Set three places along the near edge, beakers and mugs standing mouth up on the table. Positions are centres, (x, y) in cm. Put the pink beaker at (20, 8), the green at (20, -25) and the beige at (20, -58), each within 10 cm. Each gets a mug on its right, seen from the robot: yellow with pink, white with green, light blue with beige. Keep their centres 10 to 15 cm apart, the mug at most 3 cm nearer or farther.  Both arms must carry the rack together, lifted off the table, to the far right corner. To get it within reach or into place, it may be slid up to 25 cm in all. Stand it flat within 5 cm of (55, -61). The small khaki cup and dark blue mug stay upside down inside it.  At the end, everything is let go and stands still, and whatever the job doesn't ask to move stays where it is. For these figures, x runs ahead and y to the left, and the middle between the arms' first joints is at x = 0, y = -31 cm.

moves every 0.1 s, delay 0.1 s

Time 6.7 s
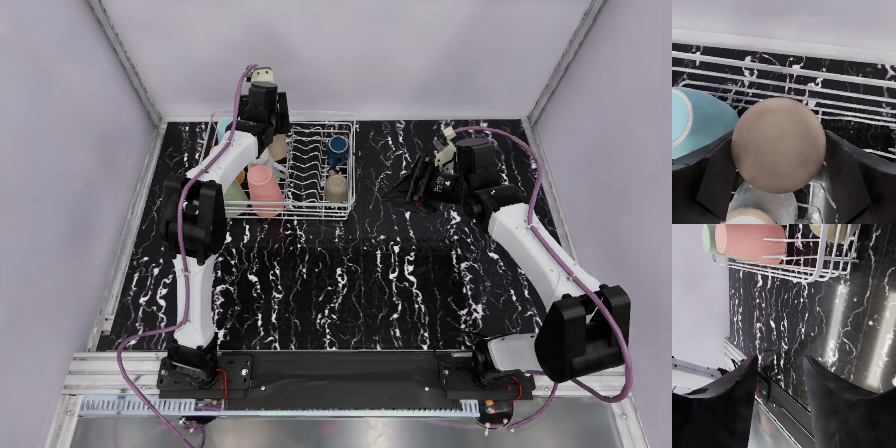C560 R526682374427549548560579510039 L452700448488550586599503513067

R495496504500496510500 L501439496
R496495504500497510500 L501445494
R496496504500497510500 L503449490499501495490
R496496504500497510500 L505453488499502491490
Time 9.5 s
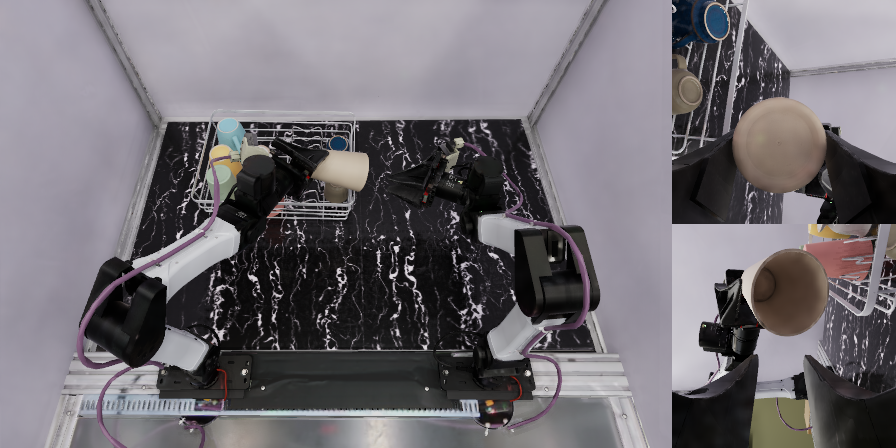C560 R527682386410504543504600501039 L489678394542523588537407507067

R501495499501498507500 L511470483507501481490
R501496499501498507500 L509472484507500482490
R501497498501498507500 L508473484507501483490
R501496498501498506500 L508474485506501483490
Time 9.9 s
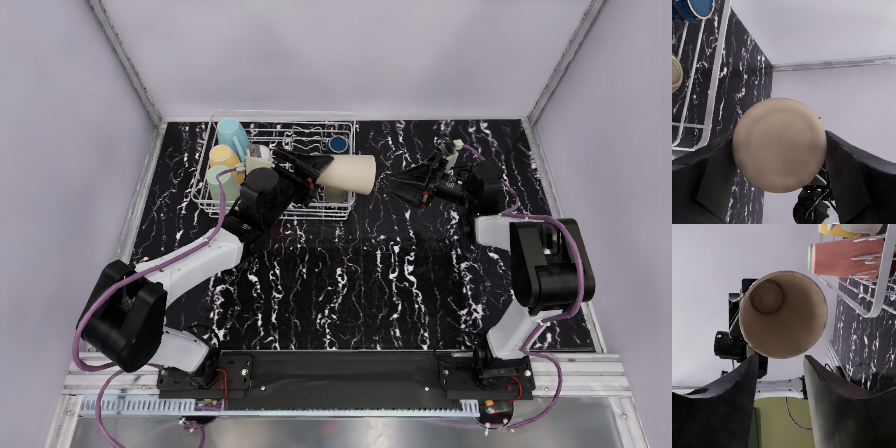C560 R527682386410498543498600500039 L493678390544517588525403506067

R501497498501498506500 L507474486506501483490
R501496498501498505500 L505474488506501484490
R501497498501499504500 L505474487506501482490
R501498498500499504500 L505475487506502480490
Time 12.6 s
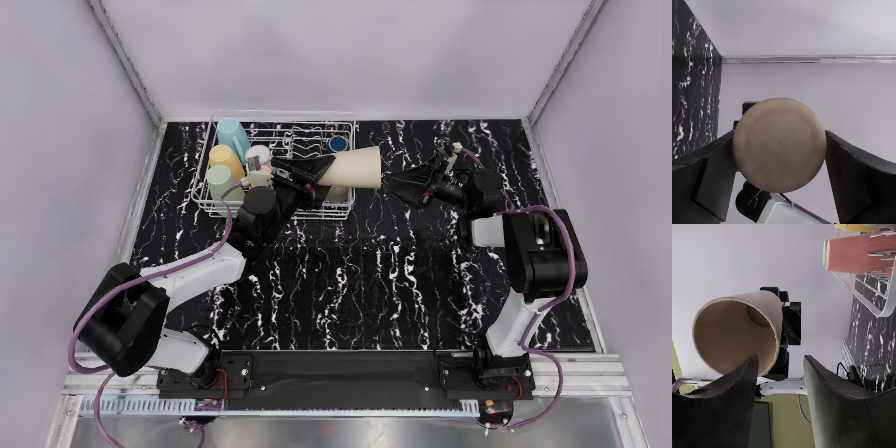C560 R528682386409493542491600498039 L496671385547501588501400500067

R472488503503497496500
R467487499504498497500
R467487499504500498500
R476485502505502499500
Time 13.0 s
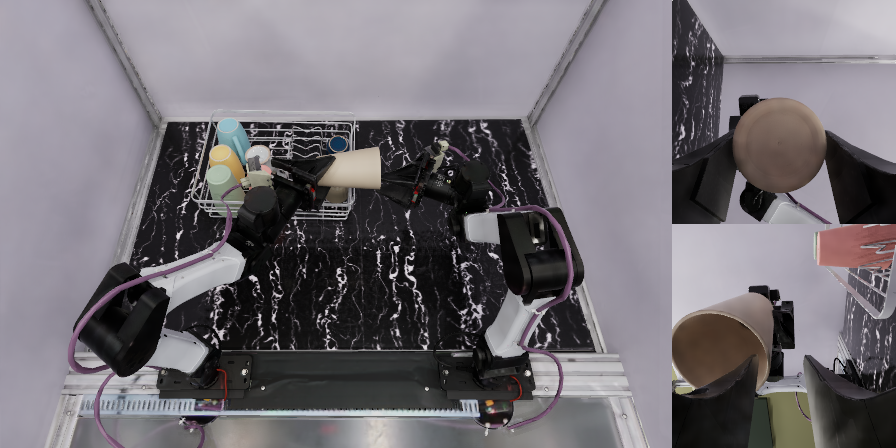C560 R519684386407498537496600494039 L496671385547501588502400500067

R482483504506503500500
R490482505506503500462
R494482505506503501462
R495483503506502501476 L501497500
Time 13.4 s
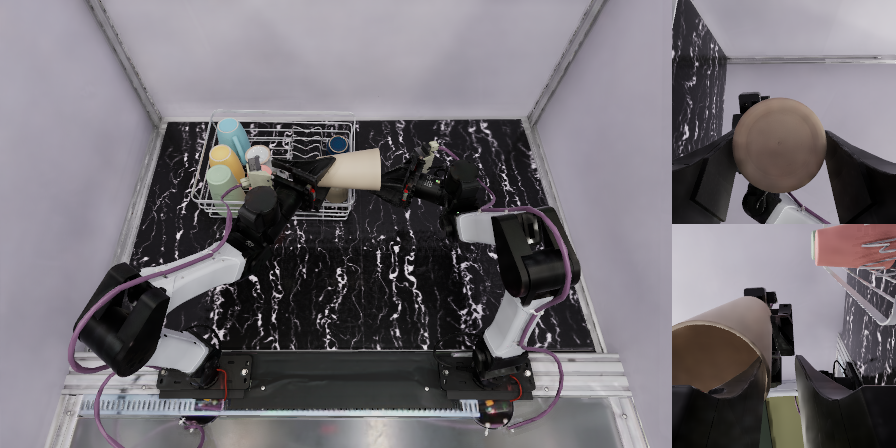C560 R516683386407498537496600494015 L495673385547503588504400502067

R495486502505502501500 L501491499502500497490
R495486502505502501500 L501491499502500497490
R495486503505502501500 L500491500502500497490
R496486502505502501496 L500491500502500497520
R496487502505502500496 L501492499502501497520
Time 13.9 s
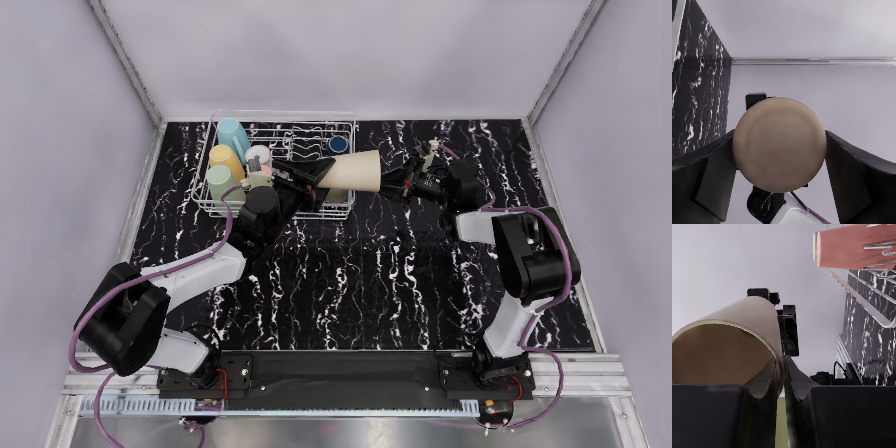C560 R516683386407498538496600495005 L495673386546504589504400502068

R497489501504501500496 L502494498501501498519
R500492500 L502501498
R502495500 L502506499498501503500
R503499499 L500507500498501503500
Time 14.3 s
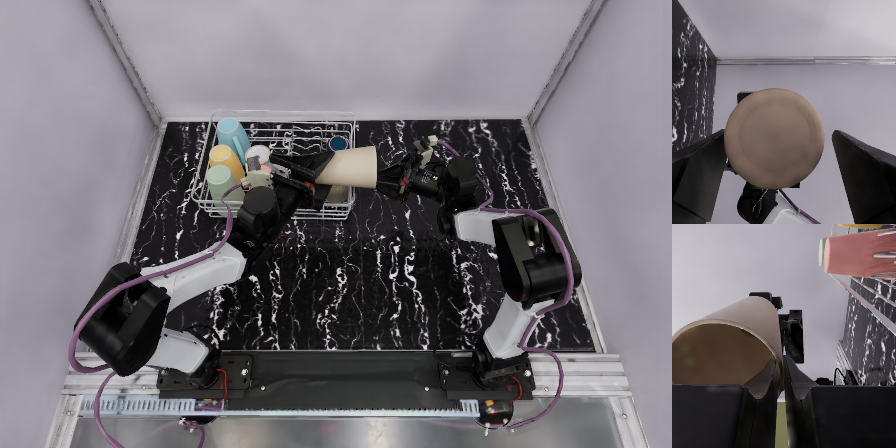C560 R514680387408496539496600499005 L496669385546499589499400499086

R503500499 L500507501498500503500
R510500499 L493507501498500503500
R517500499 L486507500498500503500
R529499499 L475505499
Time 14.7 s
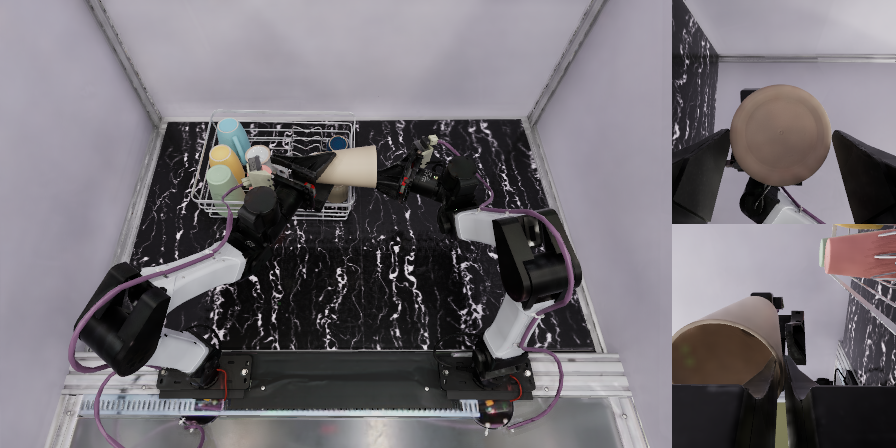C560 R515680387408496540496600499005 L496670385548500588500400500086

R538499498 L464504499
R536499493499497496496 L467508501497498507500
R530501488498496492496 L474514504494498513500
R523504481498495485496 L479518512492498519500
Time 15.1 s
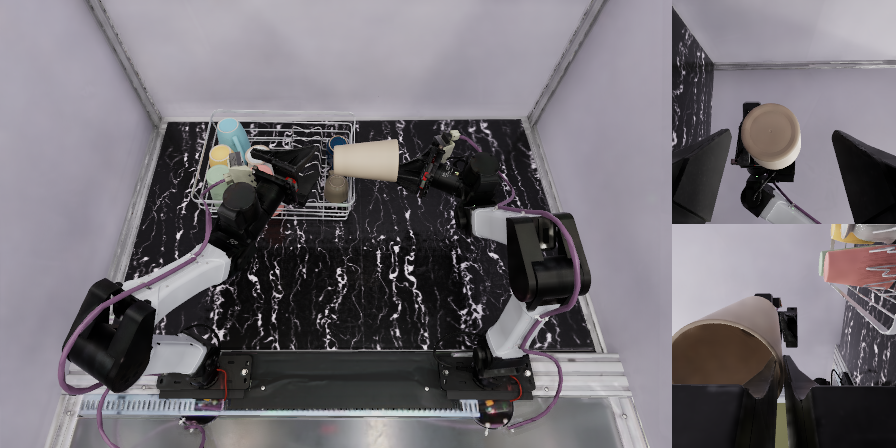C560 R528677390410498543498600502005 L486666386545499589501400499086

R520507477498495481496 L477517521491497523500
R522513474497496477496 L471514529491495524500
R525521471494496476496 L470518531490495525500
R528530469492497476496 L470529532488496527500
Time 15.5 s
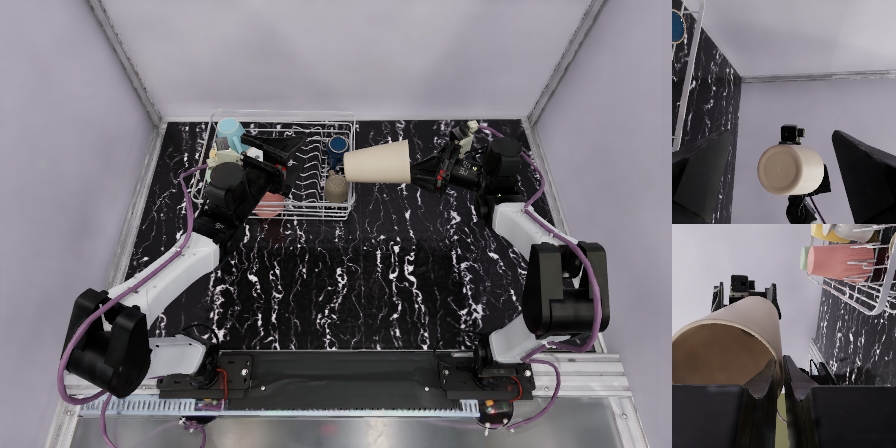C560 R534673385410510543515599508005 L479664392541509591515401502086

R528534467490497476496 L470537533487496528500
R528536465490497476496 L469540532487496527500
R528533465491497476496 L468538531487496527500
R528531464492497476496 L468536530488496526500
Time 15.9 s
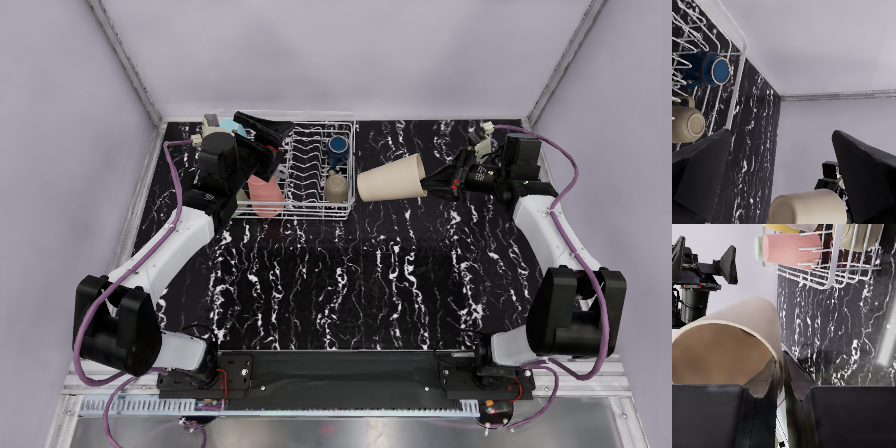C560 R543677379416532544538592506005 L470667403533524591536407511086

R528530464493497476496 L467535530489496526500
R528530464494498477496 L466536529489495525500
R529529465494498477496 L464537530489494525500
R529528467494498478496 L462536531489493526500
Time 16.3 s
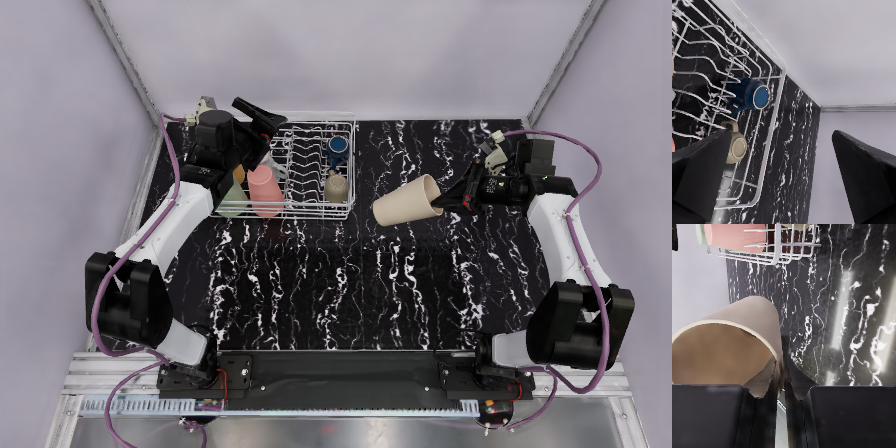C560 R552683371427552544560580505005 L463673412525536590553418519086

R529527469494498478496 L460534531490493526500
R528526470495498478496 L458533531490492526500
R529525470495499478496 L457533530490492526500
R529526470495499479496 L457533530490492526500
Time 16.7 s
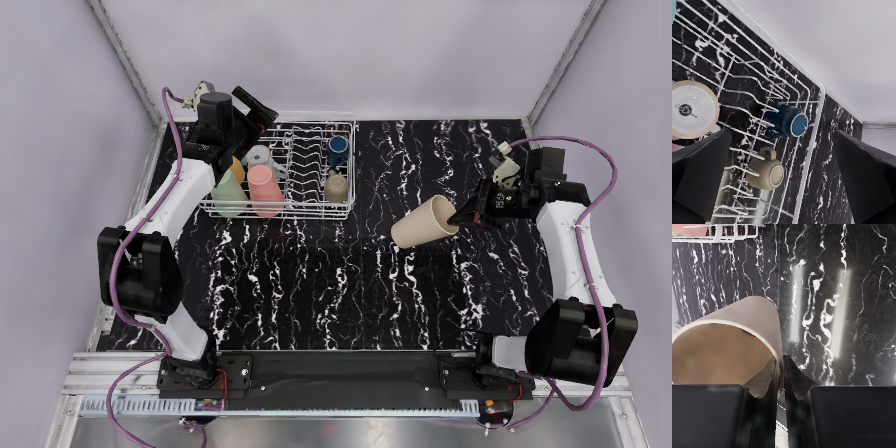C560 R562689363444570544579561505005 L454678423511546588569433527086

R529529469494500479496 L457533529490492526500
R528533468492500480496 L456533529489492526500
R528535467491500480496 L455533528489492526500
R526533470492500481496 L454532528489491526500
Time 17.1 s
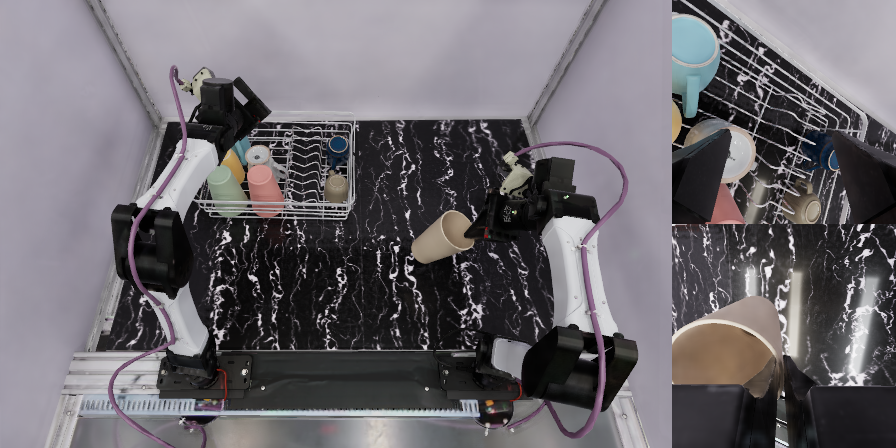C560 R570692358459578547590544506005 L446683432499551586579448532086

R524532473492500482496 L454532526489491526500
R516527479492500488496 L463527516490493521500
R513526482492500488496 L465525513491493519500
R511526484492501489496 L467522510491493518500
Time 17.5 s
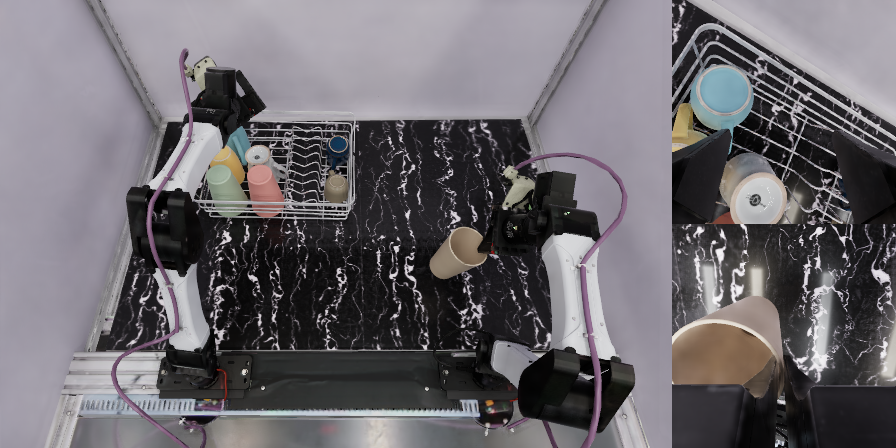C560 R577696352474584547596526505005 L438688441485554583586465538086

R509524485492501491496 L470518511493494515500
R506523488494500491496 L471520510492493515500
R504522491494500491496 L472522507492494514500
R502523492494500491496 L473520506492494513500
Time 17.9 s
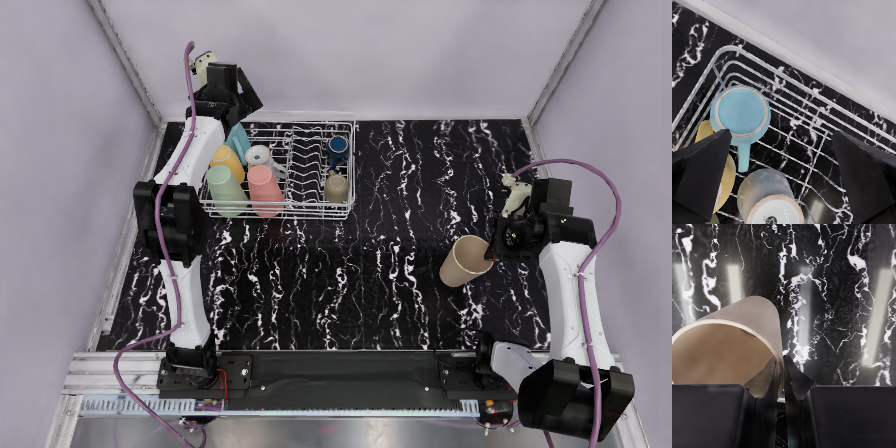C560 R580700349486588546599514504005 L433689446477554581588477541086

R501522495495500494496 L475520505492494513500
R501520497496501497496 L475518503492493513500
R500520498496502500496 L477518503493493513500
R499518498495502501496 L479518501493494511500
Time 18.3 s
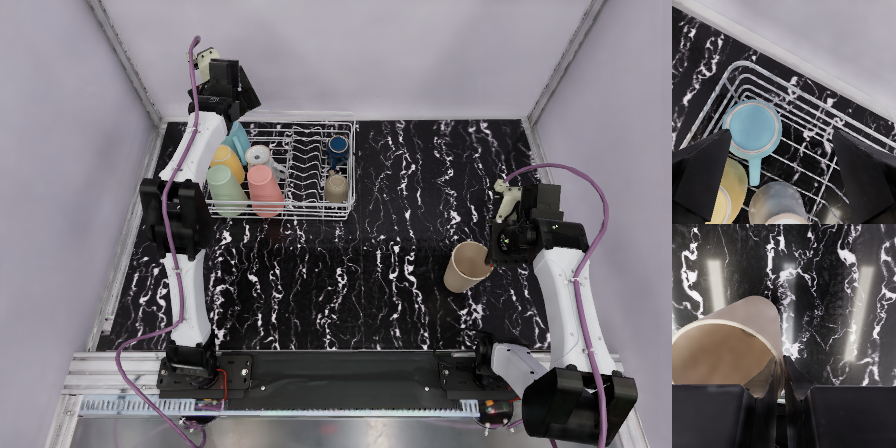C560 R581702348491589545600508505005 L431690449472554579589484543086

R498517498495501502496 L480518500492494513500
R497517498495501502496 L481517501492493515500
R497517497495501502496 L483517500492494513500
R497517497495501503496 L485517498493495510500
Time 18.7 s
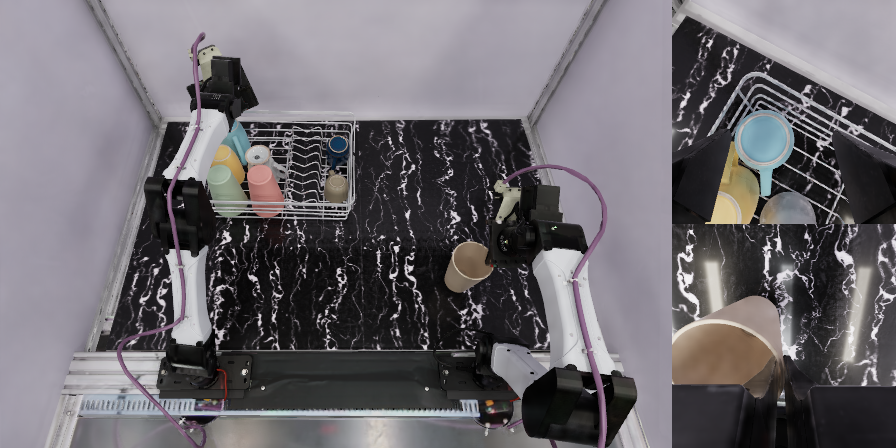C560 R581703348492589545600507505005 L427690450465553577589492546086

R497515497495501503496 L488518495493496507500
R496515497495501503496 L490516495494496506500
R496514497495501503496 L490515496495496505500
R496515497495501503496 L491514497495496505500
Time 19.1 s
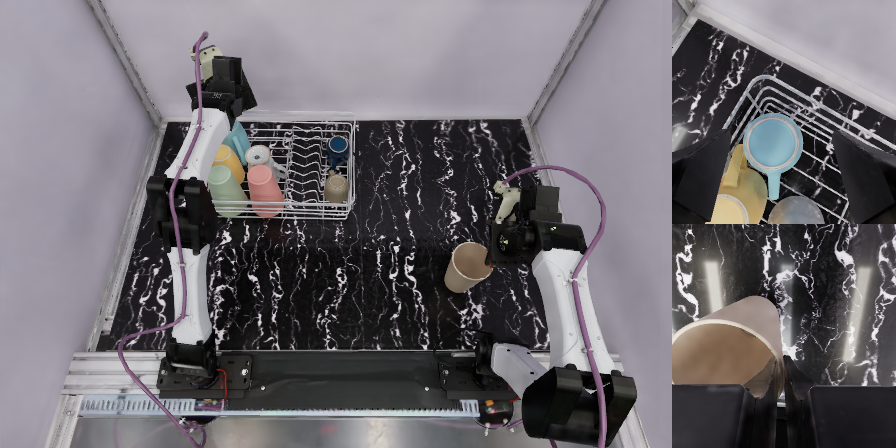C560 R581703348492589545600507505005 L426691450462553575588496547086

R496513497495501502496 L493513497496497504500
R497509498496501502496 L495510498497498503500
R497504500 L497505498
R498501500 L499502499
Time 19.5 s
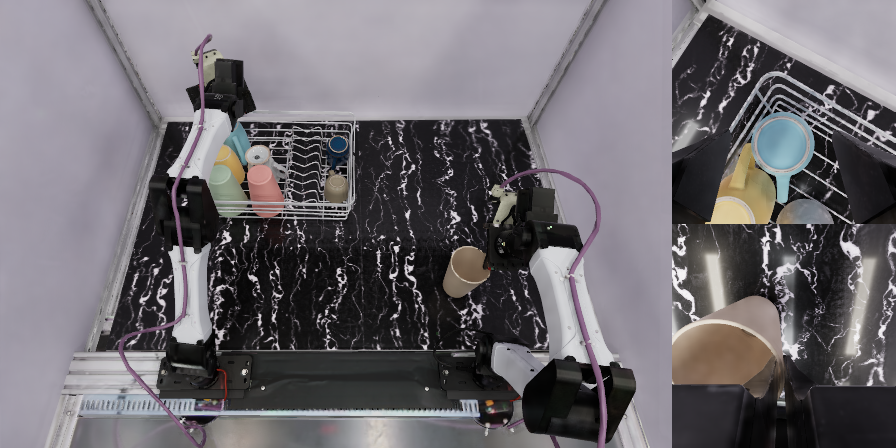C560 R581707347491591542600508504005 L424694450458554573587501549086

R498500500 L500502499
R498500499 L501502499
L501502499
L501502499
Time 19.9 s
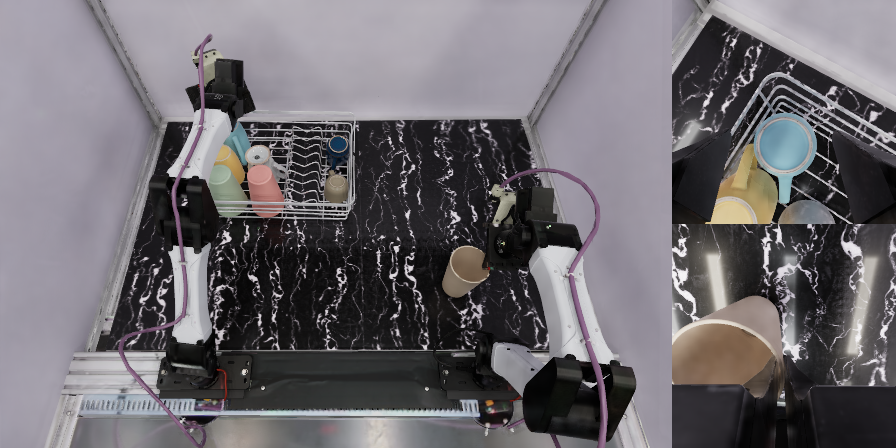C560 R581707348491591541600508503005 L424694449457554572587502550086

L501502499
L501501500
hold
hold
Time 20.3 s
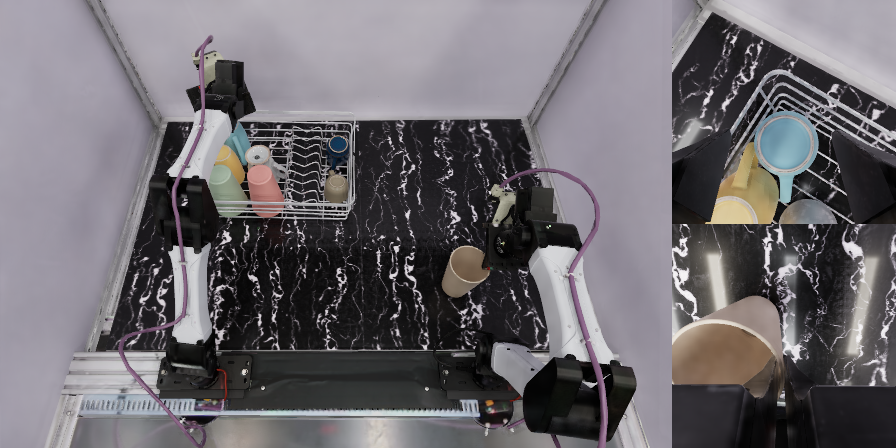C560 R580707348491591542600509503005 L424695449457555572587502550086

L501498501
R500503500 L502500501501502499500
R500506499 L503502501501504499500
R500505500500500500520 L504512502501506499500
R500502501501500500520 L504516503502507499500
R501499503502500500518 L503515504504507499500
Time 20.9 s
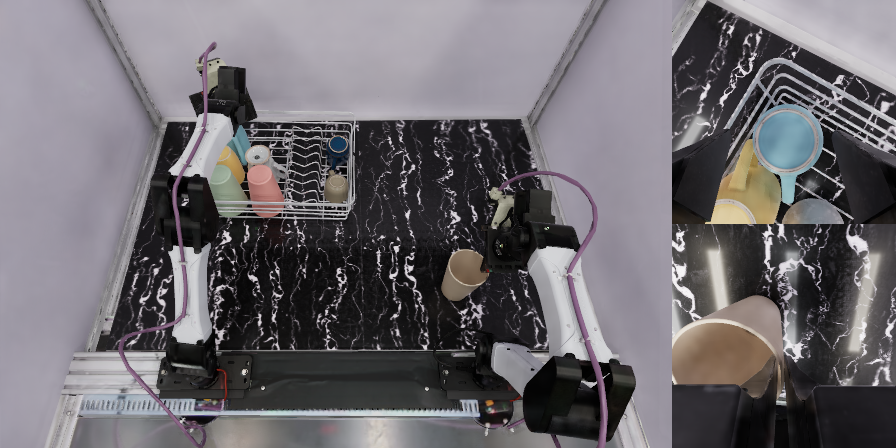C560 R580708347490591540600509503014 L424702448458558570588505548086

R501499503 L503509507507505498500
R501487502 L503499509509504498500
R502476501 L502493510510503498500
R502461501 L502495506507502497500
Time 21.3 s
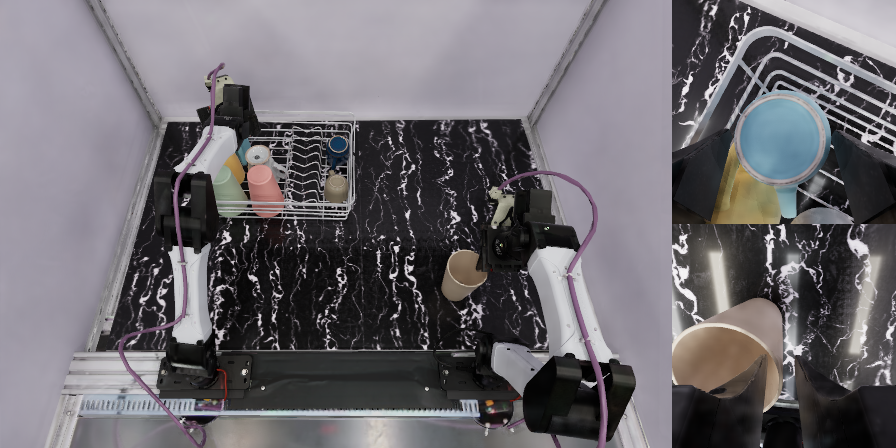C560 R580708347490591541599510504024 L425712448461558572590506544086

R502450500 L501496503505501497500
R501453497 L501498501503501497500
R501466493497500500500 L501498500502501497460
R500478490495500500500 L501498498501501497460
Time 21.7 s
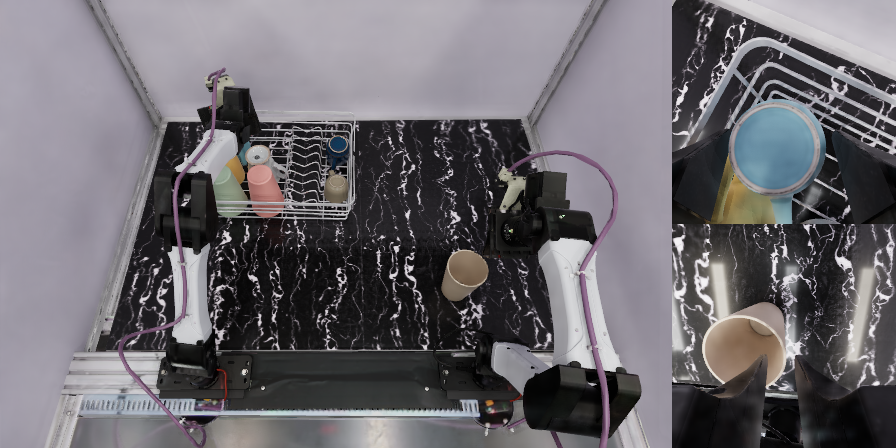C560 R580693350490588546600509504024 L425712450461554575590505543075

R499487491495500502514 L502497498500501497460
R499491494496500504514 L502497498500501497460
R495492499497500509510 L502486498500501497460
R492492503498500512500 L502476498500501497460
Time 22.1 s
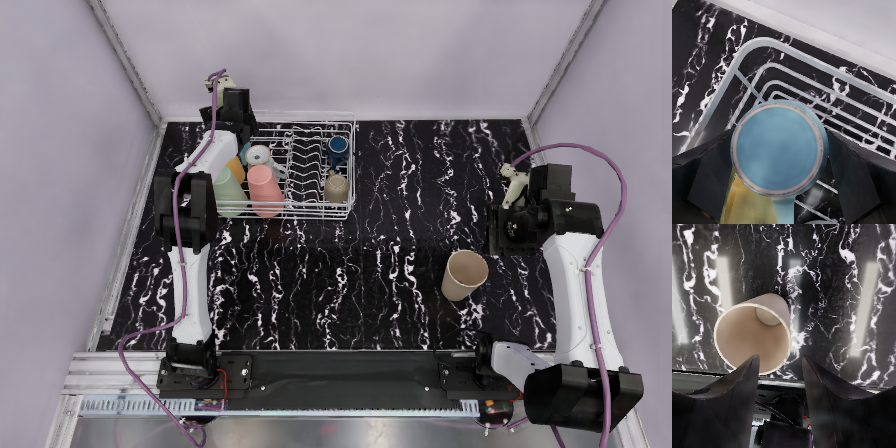C560 R579691348488590543599512504037 L425712450461554575590505544075

R490491507499500513500 L501461498500501497490
R487490509500500513500 L501447498501500497490
R486490509500500513500 L500434501504500497490
R486489510500501513500 L500423504508499497490
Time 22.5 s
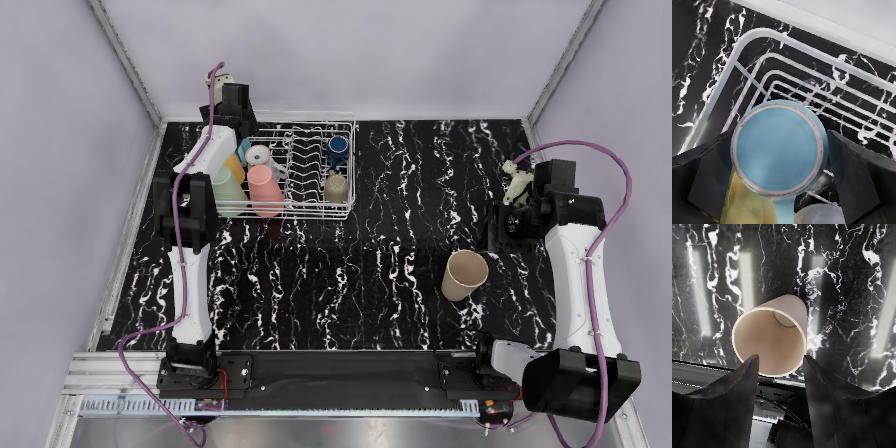C560 R576691350477589540597523504037 L426710448463559572591506542075

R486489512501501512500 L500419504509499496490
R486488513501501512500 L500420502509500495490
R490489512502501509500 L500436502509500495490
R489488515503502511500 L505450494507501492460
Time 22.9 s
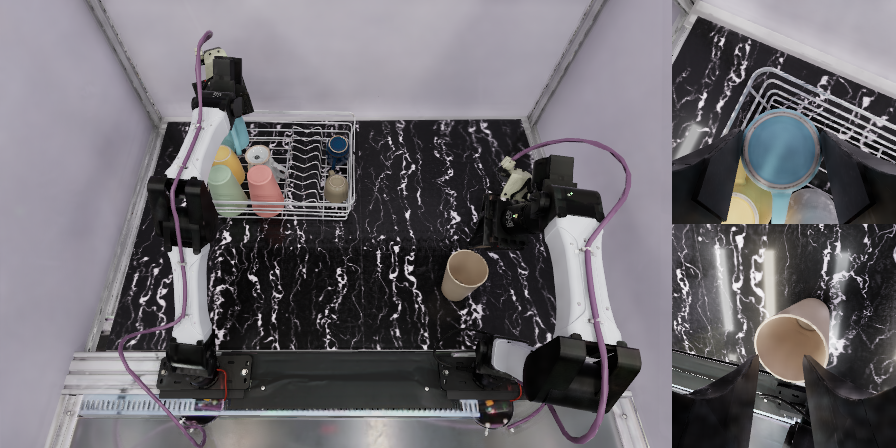C560 R572690352467586539594534503037 L426689450465555576591501542051

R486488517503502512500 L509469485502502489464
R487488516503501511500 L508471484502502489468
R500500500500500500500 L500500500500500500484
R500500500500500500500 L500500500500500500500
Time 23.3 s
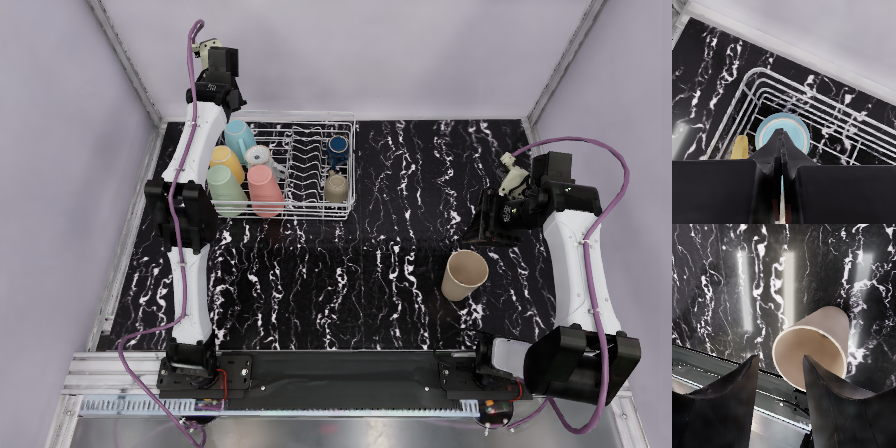C560 R569690354460583539590543502037 L429686448469558576591496540000

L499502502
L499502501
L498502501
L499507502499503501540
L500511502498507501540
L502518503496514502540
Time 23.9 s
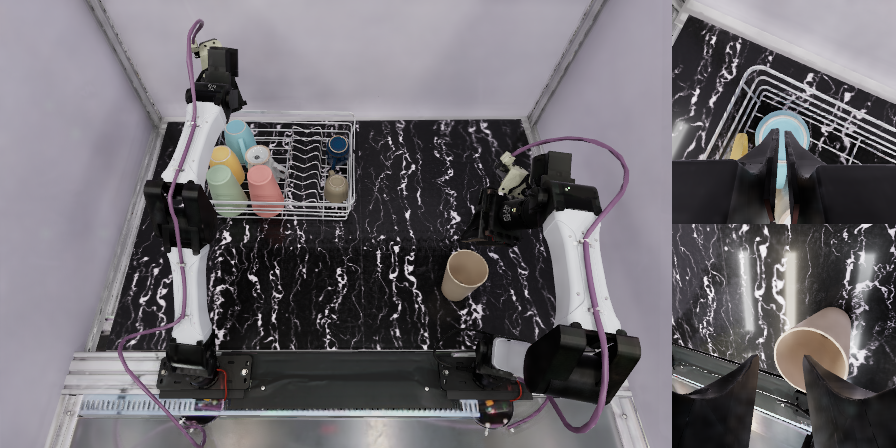C560 R568690354460583539590543502037 L429687447470559575592497540022

L502516505496519501540
L500506506499517501540
L500500508501516500532
L502500507501515501510
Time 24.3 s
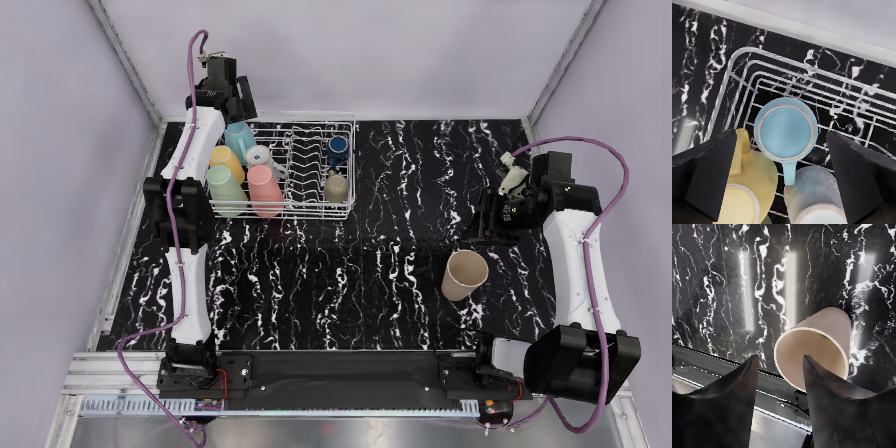C560 R568690354460583539590543502037 L429696447480565573596501526082

L503500507501515500505
L503501506501514501500
L501501506501512500500
L500503506500510500500
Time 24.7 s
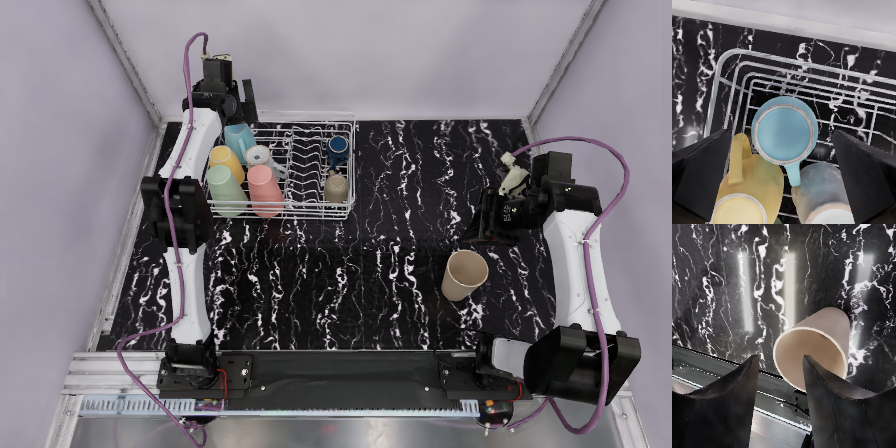C560 R569690354461583539591542502037 L430698447488567574599501514086

L500503506500510500500
L500505506500510500500
L500505506500508500500
L499505506500506500500
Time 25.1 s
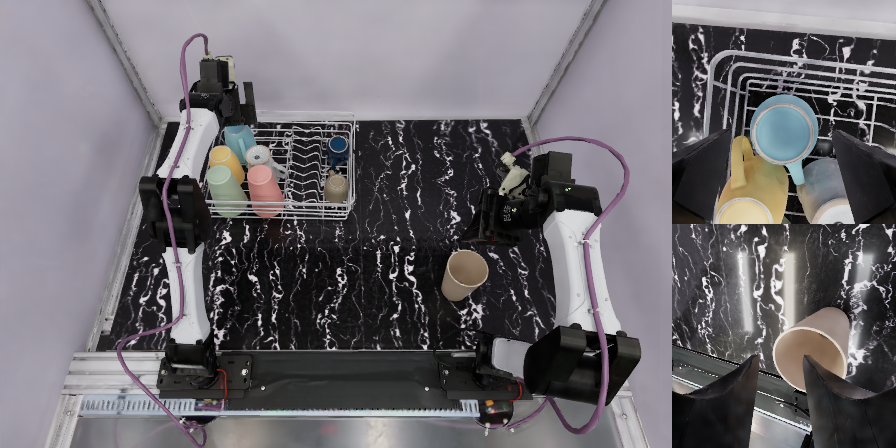C560 R569690354461583539591542502037 L430699447493567574600501508086

L499505506500504500500
L499504506501503500500
L498502506
L498501506
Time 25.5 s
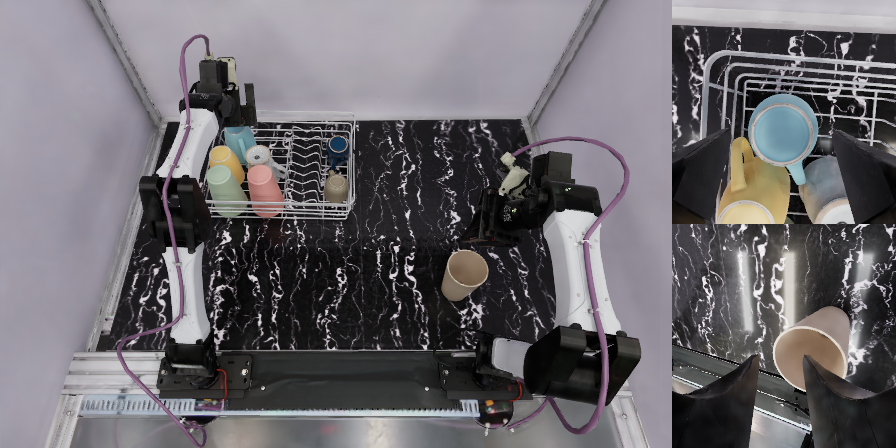C560 R569690354461583539591542501037 L431700447495568573600502505086

L498501506
L498500505
L499497504
L500493503
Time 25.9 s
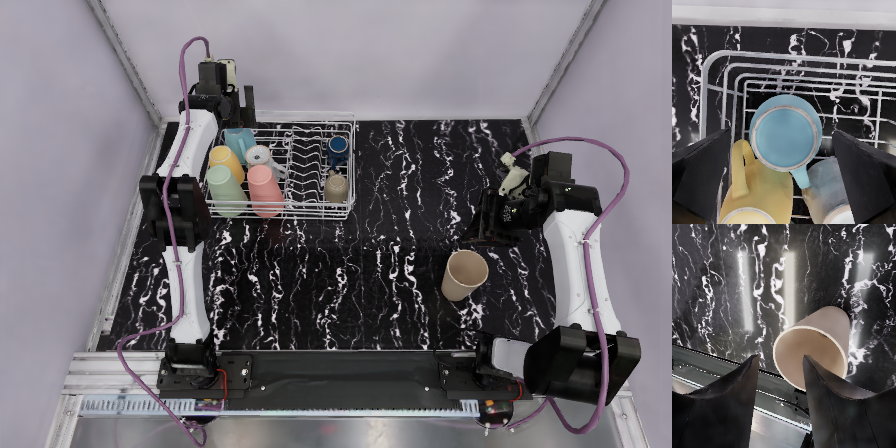C560 R569690354461583539591542501037 L430702448496569573600502504086

L501493503
L501494501
L500495501
L500497500
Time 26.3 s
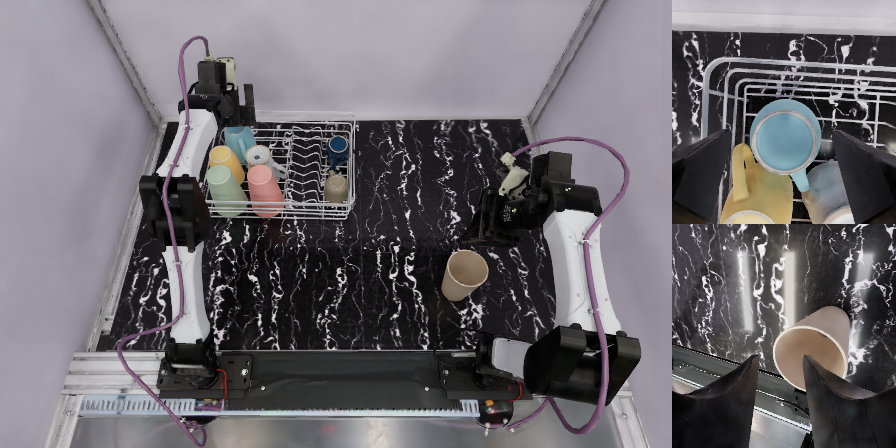C560 R569690354461583539591542501037 L430701448497567574600501503086

L500498499
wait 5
R499500501500500501500 L501506498
R499500501500500503500 L502512498
R497499503500500506500 L502523498
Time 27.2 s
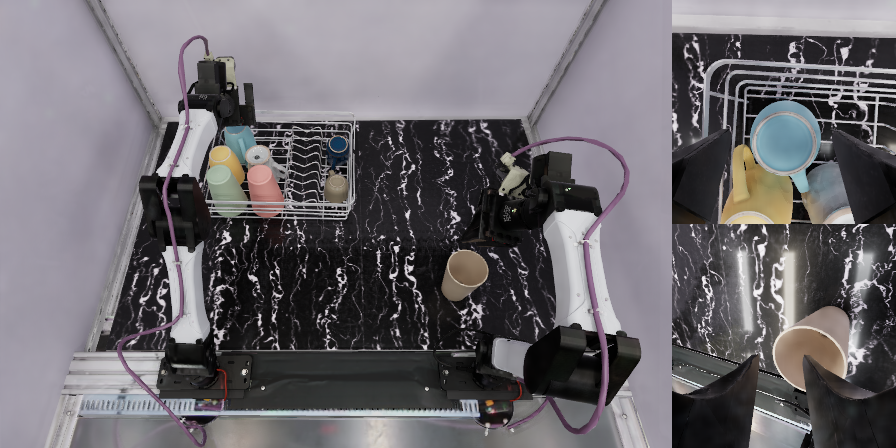C560 R569690354461583539591542502037 L430701449497567574600501503086

R495498504500500509500 L502530497
R490498506500500512500 L502526499
R488498508500500513500 L502519501
R486498511500500514500 L502508503503500499500
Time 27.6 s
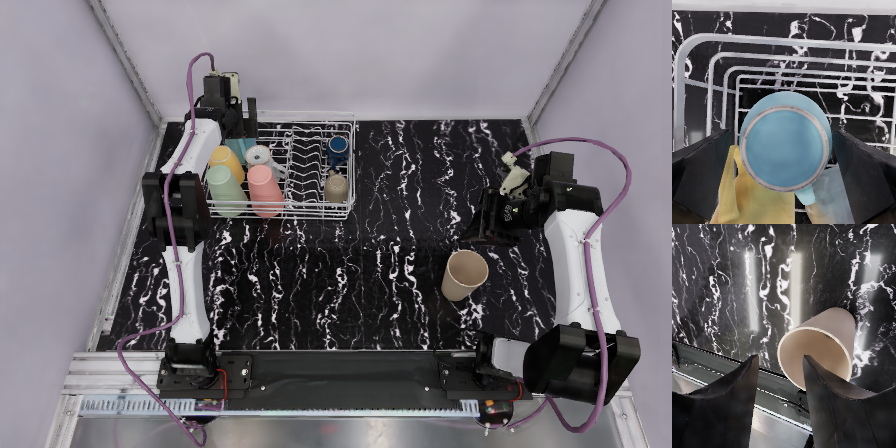C560 R568689354457581539589546502037 L430712447496570572600502503086

R484498514500501515500 L502504502503500499500
R483497516500501516500 L502501501502500499460
R482497517499502516500 L502502499501500500460
R481496517499502516500 L502502497500500500460
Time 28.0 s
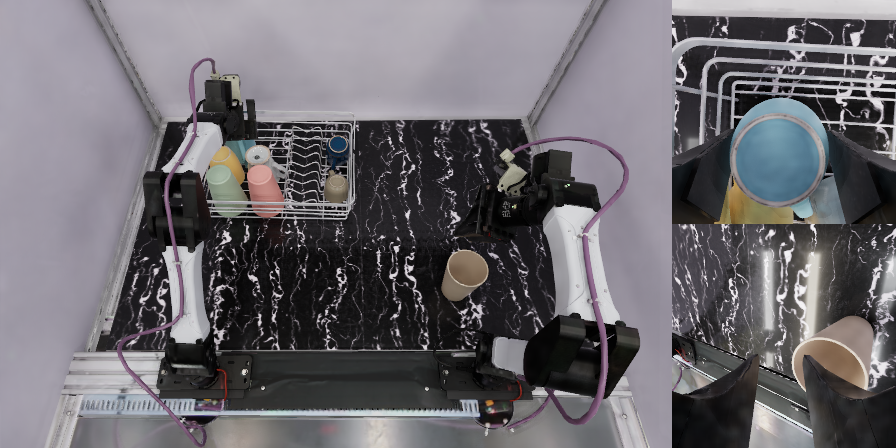C560 R564688357449577539584554503037 L431713449497568574600501503075

R480496517499502516500 L501502497500499500460
R479495516500501516500 L500492497500499500460
R478495516500501516500 L500481497
R480495515500501515500 L500466497
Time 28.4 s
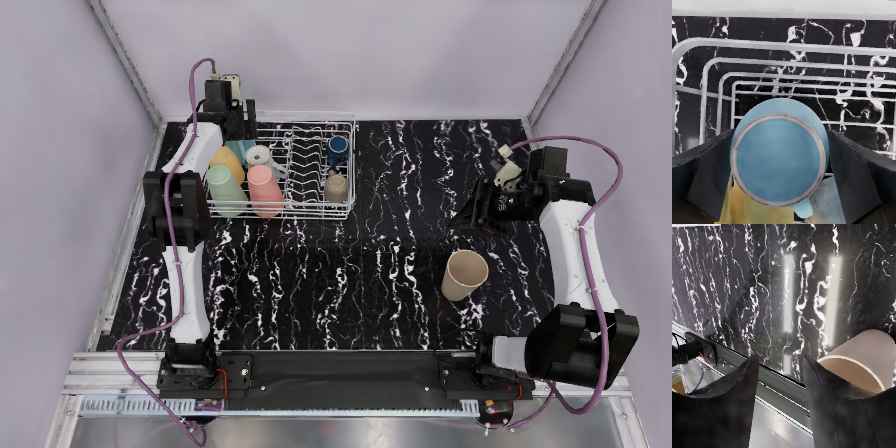C560 R561688361442571540578563502037 L430713449497567574600501503075

R481495514499501515500 L500452496
R483496513499500514500 L501441500
R484496512499500513500 L502437502506500499490
R484497511499500512500 L502442499507500498490
